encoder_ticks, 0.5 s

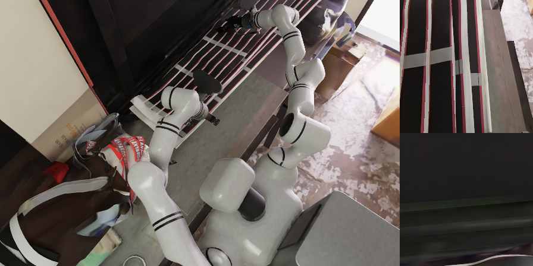R joints 21 66 -54 -40 -110 -63 138, 485 -623 313, 77 -8 -63, -10 -100 1, 62. L joints -115 -107 119 43 84 77 -156, 275 -238 306, -5 -44 -90, -100 9 1, 34. Camera 11 203 1242, 25 -35 -90, -81 -58 0
2291,2804,1431,1598,800,1328,3616,62,742,828,3404,2533,3007,2920,276,34

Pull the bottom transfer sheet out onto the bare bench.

2294,2803,1427,1605,799,1326,3615,62,771,842,3426,2668,3035,2899,156,34
